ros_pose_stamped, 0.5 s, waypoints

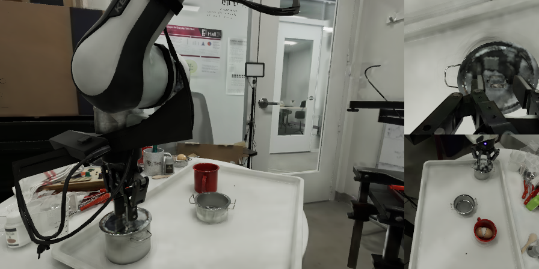R 656 166 90, 0 0 -100, 96 -27 0, 40. Camera 350 485 331, 39 -90 -18, -92 -40 1
pose: {position: {x: 0.6560, y: 0.1657, z: 0.0899}, orientation: {x: -0.796, y: -0.606, z: 0.000, w: 0.001}}
gripper: {position: 0.0401}

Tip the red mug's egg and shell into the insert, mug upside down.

pose: {position: {x: 0.6355, y: 0.1042, z: 0.1364}, orientation: {x: -0.742, y: -0.663, z: 0.043, w: -0.089}}
gripper: {position: 0.0402}
